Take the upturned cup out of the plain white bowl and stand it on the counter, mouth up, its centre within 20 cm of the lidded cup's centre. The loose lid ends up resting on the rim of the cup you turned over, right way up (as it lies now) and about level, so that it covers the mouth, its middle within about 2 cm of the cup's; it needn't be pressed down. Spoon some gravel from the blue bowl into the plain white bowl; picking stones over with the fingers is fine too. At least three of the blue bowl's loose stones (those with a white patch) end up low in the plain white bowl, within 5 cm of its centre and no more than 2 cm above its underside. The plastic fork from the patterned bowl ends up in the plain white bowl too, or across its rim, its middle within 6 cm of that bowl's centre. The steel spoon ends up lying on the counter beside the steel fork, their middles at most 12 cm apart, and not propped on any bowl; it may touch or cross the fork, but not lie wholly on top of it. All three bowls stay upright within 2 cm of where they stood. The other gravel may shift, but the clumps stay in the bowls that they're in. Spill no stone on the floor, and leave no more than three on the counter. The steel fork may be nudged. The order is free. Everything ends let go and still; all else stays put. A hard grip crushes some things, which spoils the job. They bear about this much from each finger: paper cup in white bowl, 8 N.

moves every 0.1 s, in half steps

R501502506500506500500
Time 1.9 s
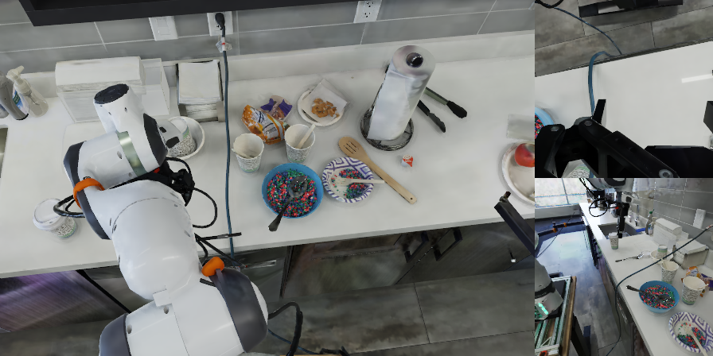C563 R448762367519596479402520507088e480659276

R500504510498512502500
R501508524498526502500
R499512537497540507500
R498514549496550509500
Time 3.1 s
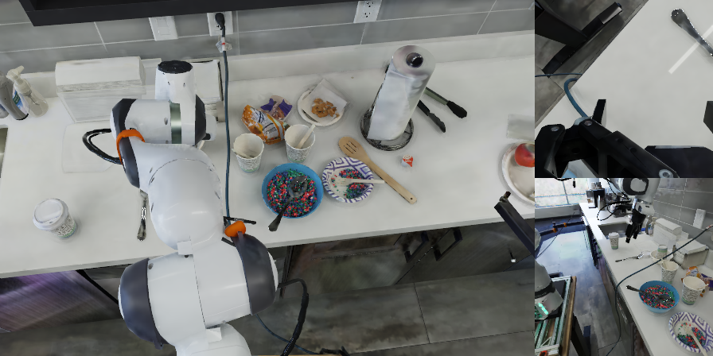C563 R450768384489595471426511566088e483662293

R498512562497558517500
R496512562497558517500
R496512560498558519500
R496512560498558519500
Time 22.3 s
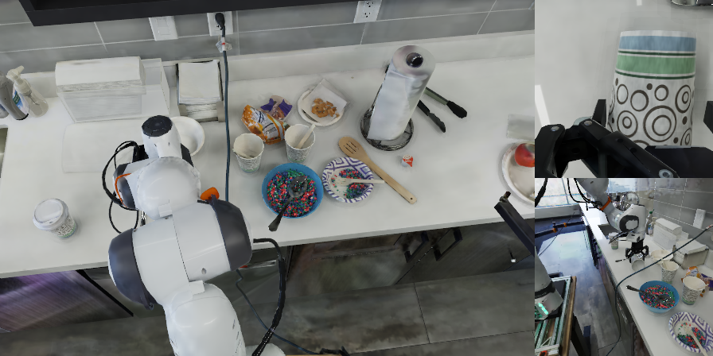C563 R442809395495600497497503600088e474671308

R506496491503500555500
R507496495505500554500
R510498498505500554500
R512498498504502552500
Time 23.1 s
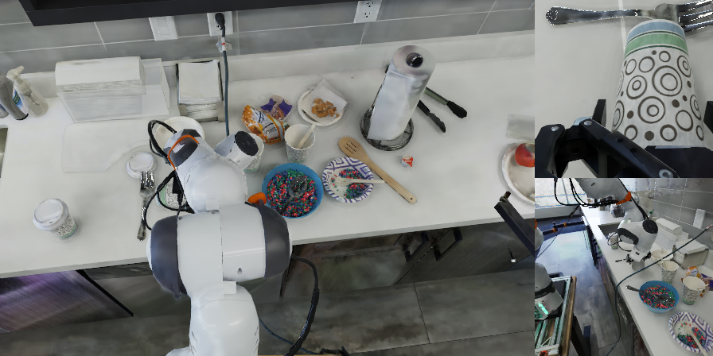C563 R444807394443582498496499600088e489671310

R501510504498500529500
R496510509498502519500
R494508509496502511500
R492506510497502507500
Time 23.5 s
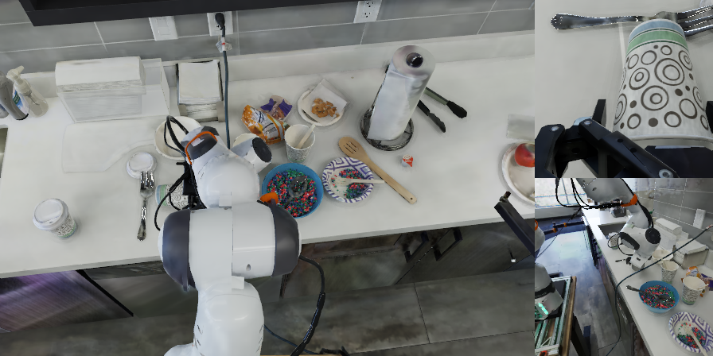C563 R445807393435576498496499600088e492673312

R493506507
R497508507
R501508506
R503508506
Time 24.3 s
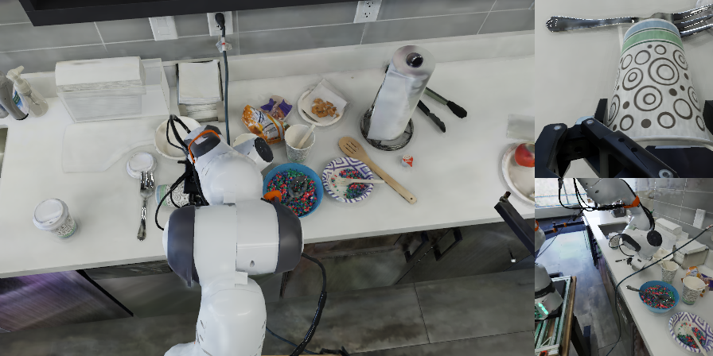C563 R444808395433575498497500600081e493674314

R500498498500500498487
hold
hold
hold
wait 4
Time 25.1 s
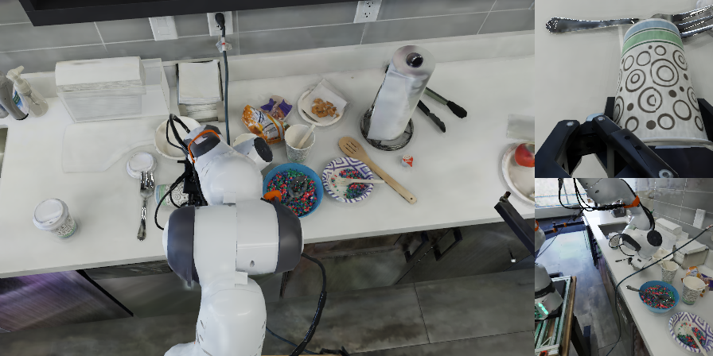C563 R444808395433574498497500600074e493674314

hold
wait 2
R502488498
R502478498
R502450498
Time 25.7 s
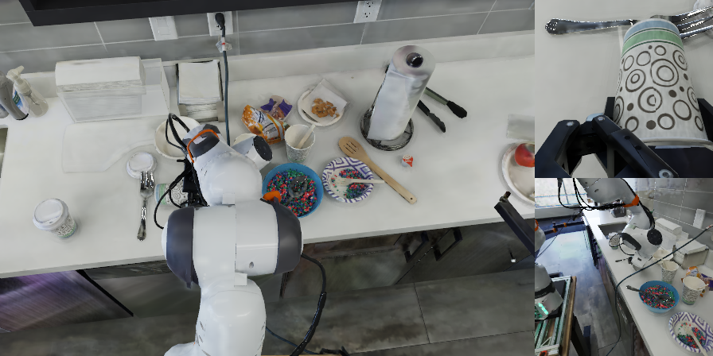C563 R444807395434575498497500600074e493673313

R501426496
R500436490
R502456487
R503480483
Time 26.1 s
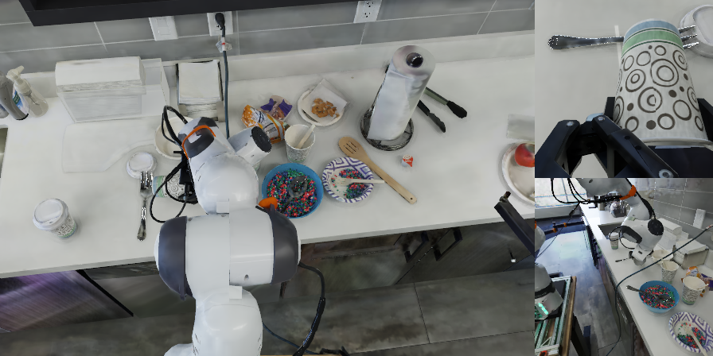C563 R444798397434575499498499600074e491670308

R504498481
R503504483
R503504485
R504500491
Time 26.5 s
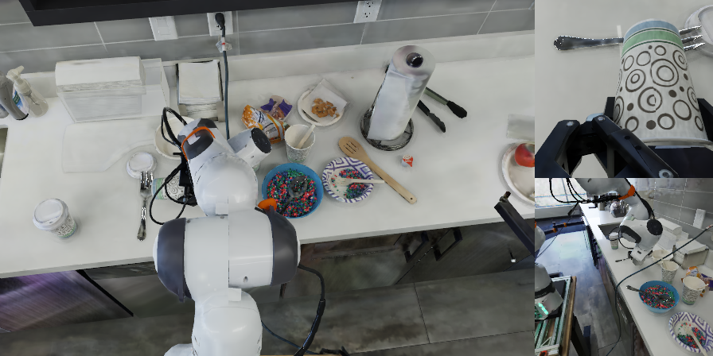C563 R444799395434575498497500600074e491669307

R505498495
R504498499
R502496500
hold
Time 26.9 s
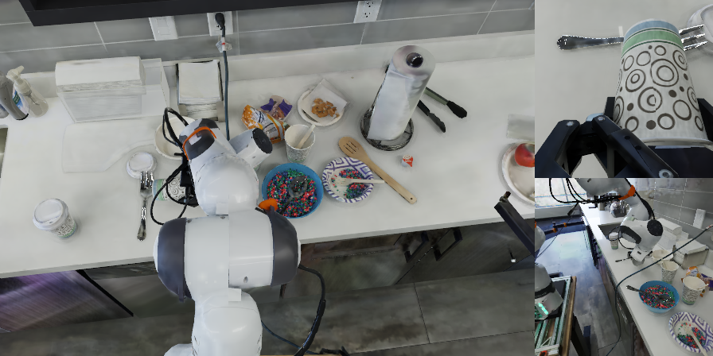C563 R444798394434575498497501600074e491669307

hold
hold
hold
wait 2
R496500499499496496500
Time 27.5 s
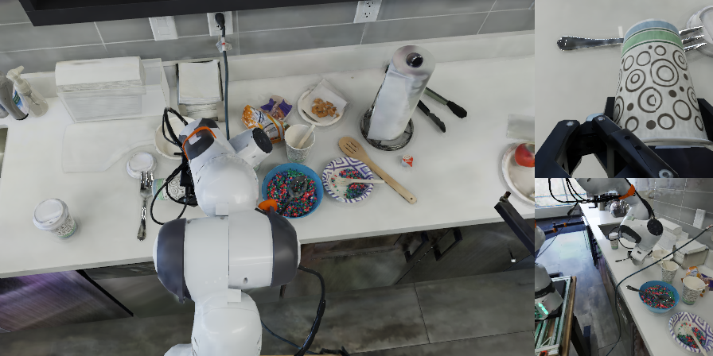C563 R444798394434575498497500600074e491669307

R493498497501492494500
R481490496503482483500
R469482496503474475500
R456476496504468469500
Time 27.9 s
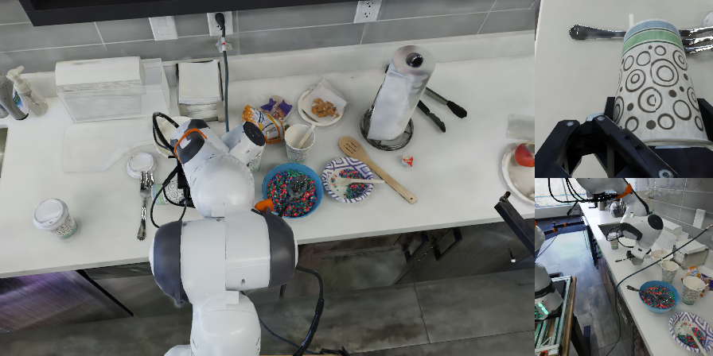C563 R443798392441581492486500599074e489668306

R447470502507464464500
R447470502509464464500
R448472504511464465500
R450474504512464467500
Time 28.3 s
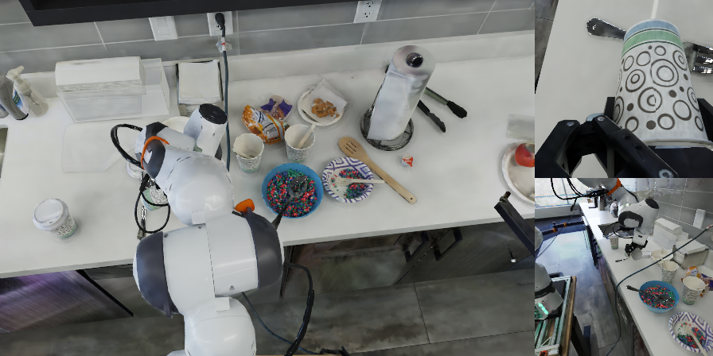C563 R437794390461591486465500594074e484667303

R452478503514464467500
R450480504516464468500
R448480504518462468500
R445480503520462469500
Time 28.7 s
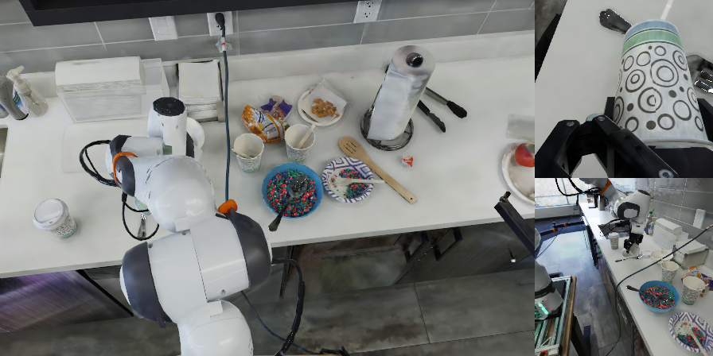C563 R432792389481597487446501584074e480666301

R444480503523462471500
R440482504525462473500
R438484504526462475500
R436486505528462478500
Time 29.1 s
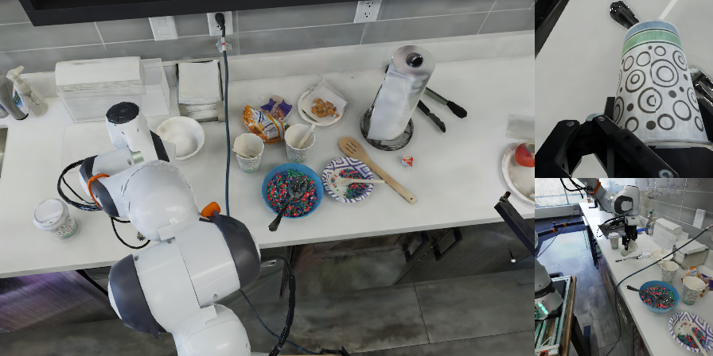C563 R426789387500600496430503571074e477665298

R432490505531460480500
R431494503533460483500
R431496499534460485500
R431500493534460487500
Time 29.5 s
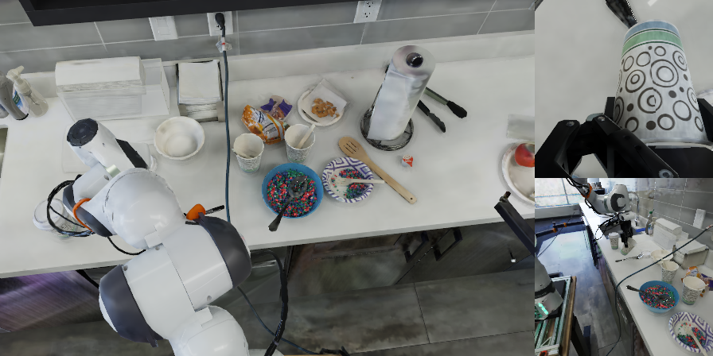C563 R419788388511599512417503556074e474665296

R433500491536458487500
R430502487537458489500
R430504485537458491500
R429508483536458495500
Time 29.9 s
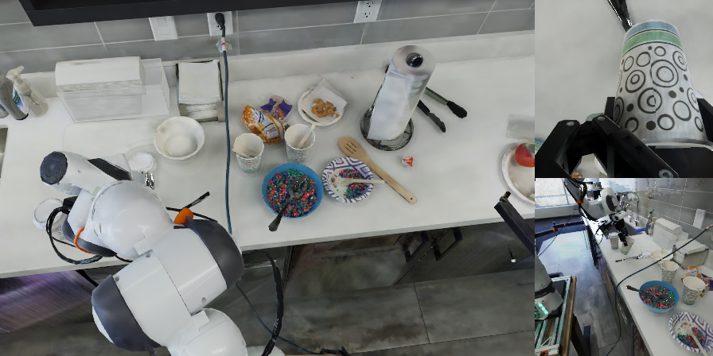C563 R413788387517593533407503538074e472664294

R429512483536456497500
R433518483535456499500
R435522482535456501500
R439532481531456502500
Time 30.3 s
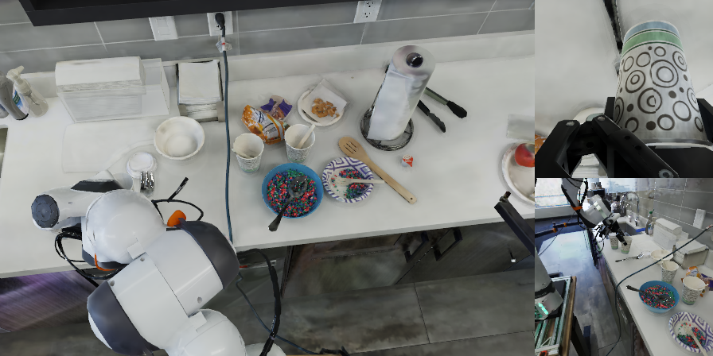C563 R407789387512583555402503517074e470664293

R443538481527460505500
R451538481518470507500
R458542482507478507500
R460540483502484508500
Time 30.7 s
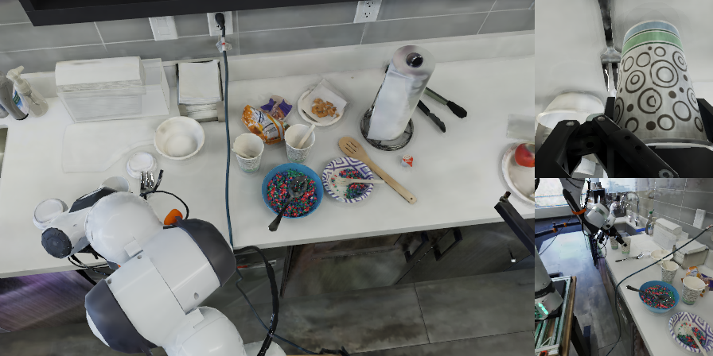C563 R404792387505575566400503504074e469665294

R462540485500486508500
R464540483499488506500
R464538483497488507500
R466538482495492507500
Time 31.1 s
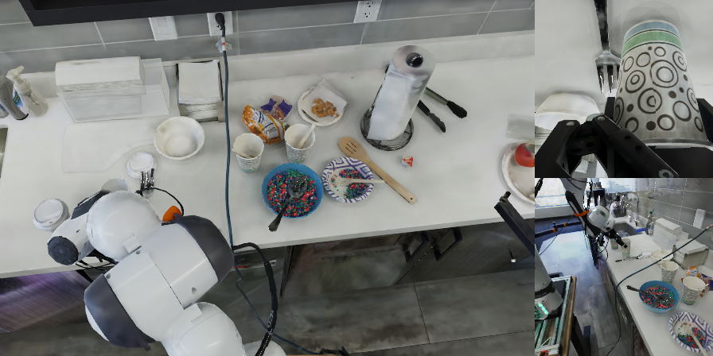C563 R403794387502573569400503500074e468666296

R466538484495494507500
R468536484493494505500
R469530486493494505500
R469526488493494505500
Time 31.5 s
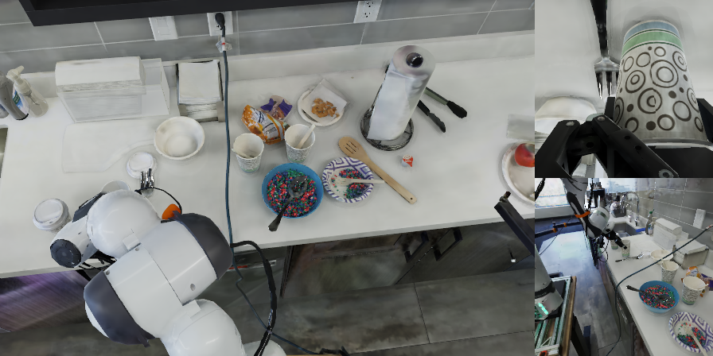C563 R404797386502573569400503500074e468667297

R467522488495496505500
R467520488495496505500
R467520488495496505500
R467520488495496505500
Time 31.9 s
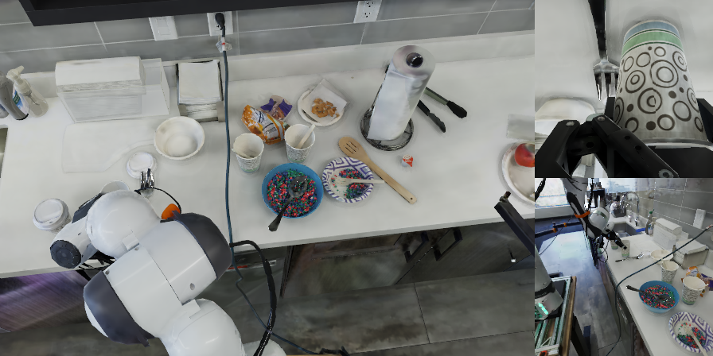C563 R403797385501573568400502499074e467667297

R470518492495496505500
R477514496495496505500
R485508499496498503515
R496506499496498503515
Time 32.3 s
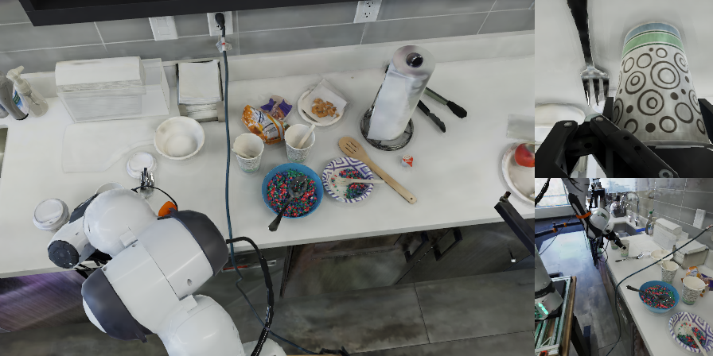C563 R399799385499574567400500498080e466668299

R500504498498498500512
hold
R502496500
R502494500
R502494500
R502494500
R502494500
R502494500
R502494500
R502494500
R502496500
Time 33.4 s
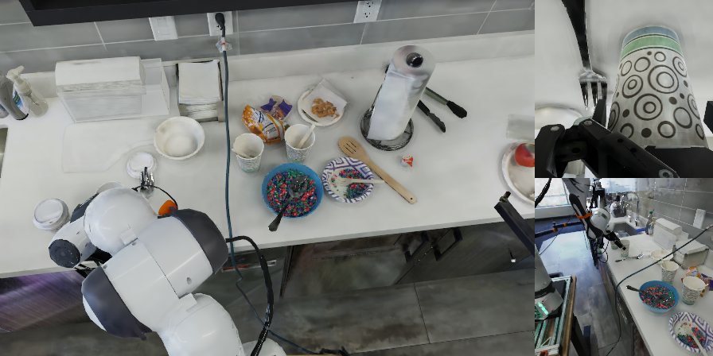C563 R399799385498574567400500497088e466668299

R502496500
R504498497
R504500497
R504502497
R504502497
R504502497
R504502497
R504502497
hold
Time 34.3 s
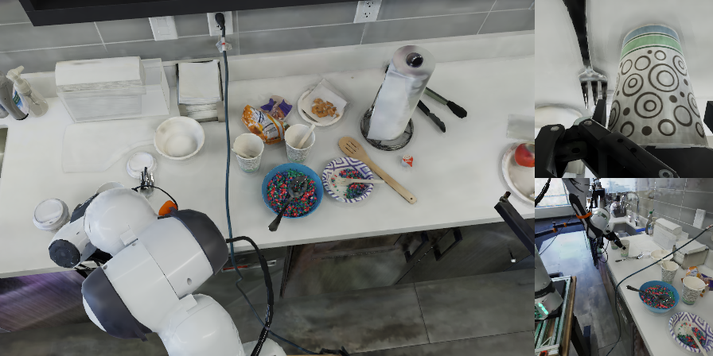C563 R399799385498574567400500497088e466668299

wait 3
R501490494
R501482485498502500500
R502464467
R503448453494502499500
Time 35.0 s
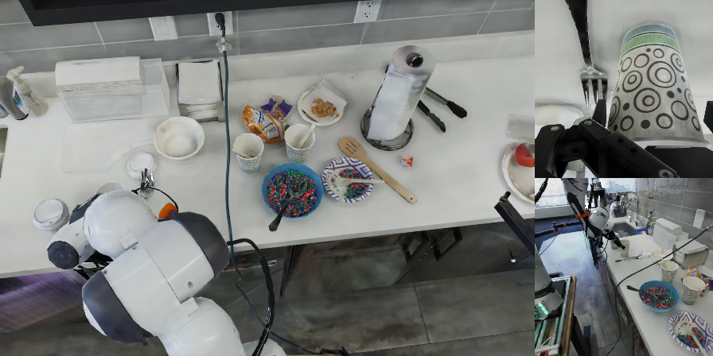C563 R399798384498574567400500497088e467667298

R506434446492502500500
R508422446490502500500
R516426477488504500500
R521432504485504499500
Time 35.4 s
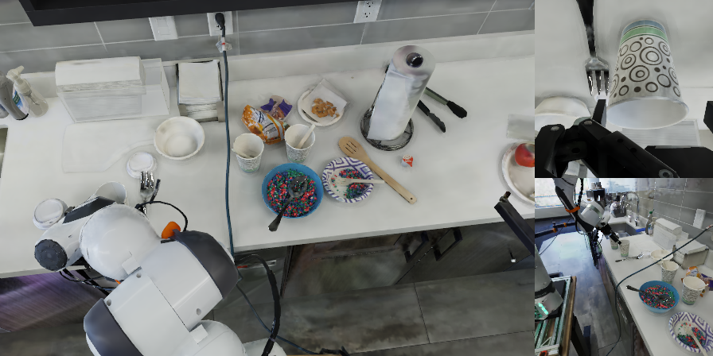C563 R399787378499577564400500498088e471662287

R523454542480504500500
R521474567476504501500
R517494586472504501500
R510504600472504503500
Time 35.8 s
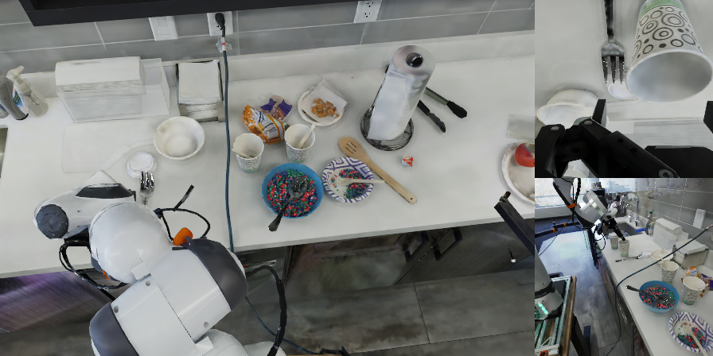C563 R405780385502583556400501501088e474661286

R500518606470502504500
R495528609470502504500
R493540611468502504500
R493546611468504502500
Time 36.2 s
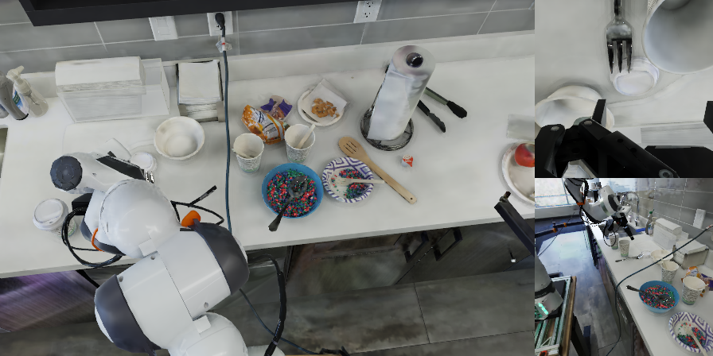C563 R408781399501589545400500502088e473664295

R494556605467504500500
R491562600467504500500
R483556571474504501500
R481560559476504501500
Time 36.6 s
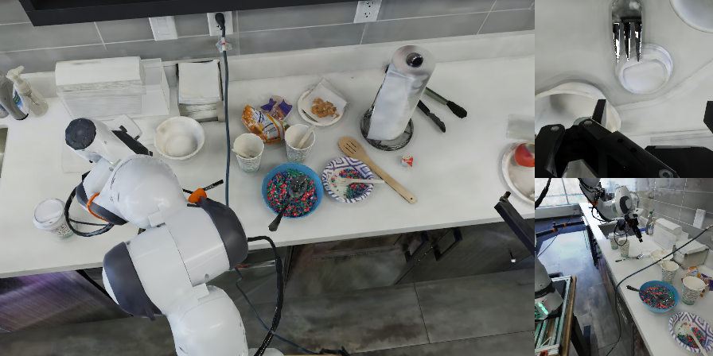C563 R410786412502594534400500503088e472670306

R483562546476504501500
R484560542476504503500
R484552534480504502500
R485550529482504502500
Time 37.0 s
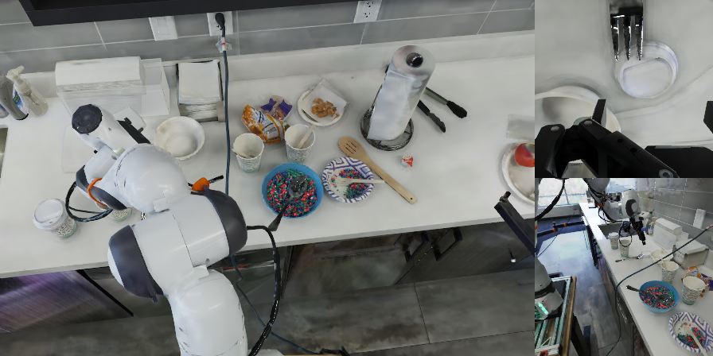C563 R410792417502596528400501504088e471675314

R486546521482502502500
R485544515482502502500
R486542513484502503500
R486540513484504503500
